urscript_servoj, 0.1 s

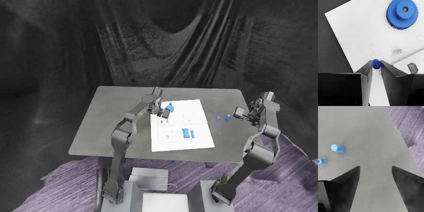R joints -33 107 89 -52 0 0, 358 -485 120, 28 -19 -94, -55 -84 0, 50. L joints -23 127 104 -46 0 0, 470 51 54, 32 -13 -94, -39 -92 0, 10. Camera -90 22 844, 62 2 -78, 0 -100 -2
servoj([-0.5803, 1.8670, 1.5467, -0.9061, 0.0011, -0.0023]) # right
rq_move(106) # right
servoj([-0.4012, 2.2249, 1.8098, -0.8090, 0.0020, -0.0032]) # left
rq_move(225) # left

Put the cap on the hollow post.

servoj([-0.4774, 2.3163, 1.9699, -0.8805, 0.0005, -0.0009]) # left
rq_move(244) # left
